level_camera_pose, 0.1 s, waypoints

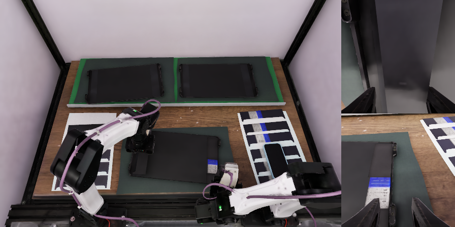R 183 879 299, 9 49 86, 99 0 -10, 32. L -124 911 401, -1 100 -2, 100 0 -10, 50. Camera 953, -1 84 54, 100 1 0
R546720325509549586599500490032 L469728350499600498600500490050

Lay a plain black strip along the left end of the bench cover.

R546720325509550586599499490032 L469733351500600499600500491043
